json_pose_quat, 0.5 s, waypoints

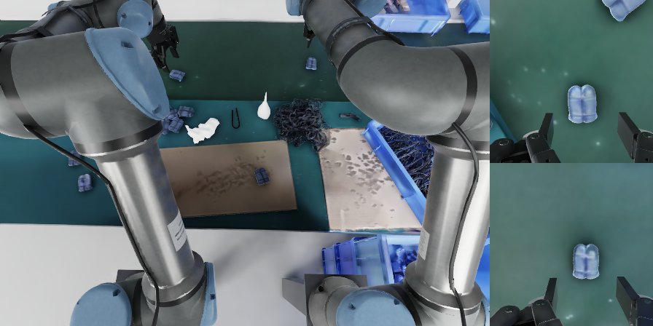R 797 -240 76, 1 9 -100, -12 -99 -9, 56. L 737 256 51, -3 -8 -100, 93 -36 0, 62. Camera 91 -14 769, 37 1 -93, 2 -100 -1
{"right": {"position": [0.797, -0.240, 0.076], "rotation": [0.044, -0.997, 0.060, -0.002], "gripper": 0.056}, "left": {"position": [0.737, 0.256, 0.051], "rotation": [0.024, 0.823, 0.566, -0.037], "gripper": 0.062}}

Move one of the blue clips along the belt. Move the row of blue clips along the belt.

{"right": {"position": [0.797, -0.240, 0.078], "rotation": [0.043, -0.997, 0.063, -0.002]}, "left": {"position": [0.736, 0.252, 0.037], "rotation": [0.024, 0.825, 0.564, -0.037], "gripper": 0.087}}
